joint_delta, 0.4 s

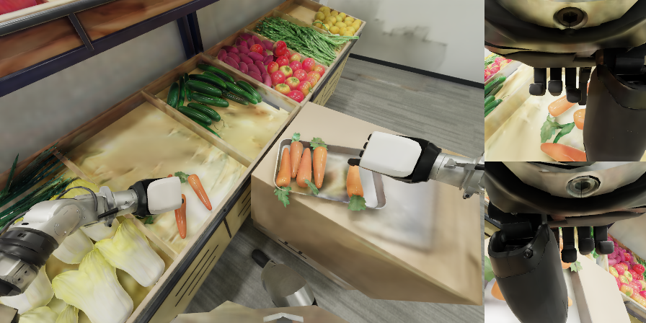R joints -41 -87 55 25 -71 -32 -45, 339 -295 426, 38 -14 -91, 36 93 1, 64, tips -29 72 187, -27 150 197, -32 92 126, -46 99 117, -68 102 119. L joints -17 66 -26 16 103 -37 33, 291 280 329, 5 25 -97, -24 94 23, 70, tips -66 -64 183, -69 -151 190, -57 -90 120, -70 -97 107, -91 -102 104. Camera 77 22 830, 58 3 -81, 0 -100 -4

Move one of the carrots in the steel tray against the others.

R500501503506491498500508i500500500 L500500500500500500500498t500500500i500500500r500500500
